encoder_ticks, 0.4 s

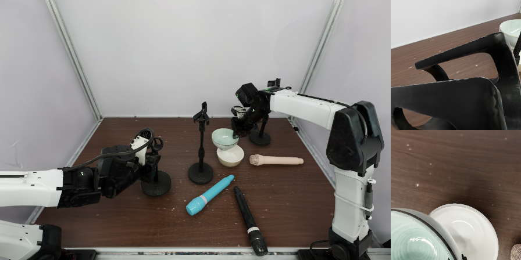R joints 28 115 101 -54 -6 19, 413 -163 141, 29 27 -92, 21 -95 -21, 7. L joints -62 66 34 7 -35 -12, 246 139 194, 85 -39 -35, -44 -90 -6, 25. Camera -172 6 645, 78 0 -63, 0 -100 0
2367,3352,3198,1436,1979,2260,7,1339,2799,2438,2125,1653,1917,25

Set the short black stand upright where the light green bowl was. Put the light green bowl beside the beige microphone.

2320,3216,3035,1475,1948,2198,0,1496,2877,2474,2258,1970,2025,0
